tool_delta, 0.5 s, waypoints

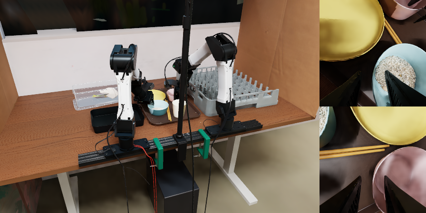R 97 639 1266, -32 93 19, 5 -18 98, 36. L -55 642 1194, 43 79 44, 86 -20 -47, 38. Camera 688, 0 49 87, 100 0 0

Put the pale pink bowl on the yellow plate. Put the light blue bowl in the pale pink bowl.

R500499499500500500474 L500500500501500499474
